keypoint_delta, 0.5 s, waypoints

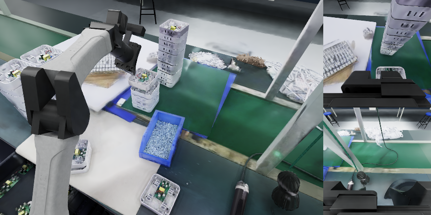R 416 356 76, 33 66 67, 89 1 -45, 74. L -106 442 592, 29 75 59, 90 -1 -43, 2. Camera 585, 1 73 68, 100 -2 0

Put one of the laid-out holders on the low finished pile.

R500500500 L504502498494500504502499500
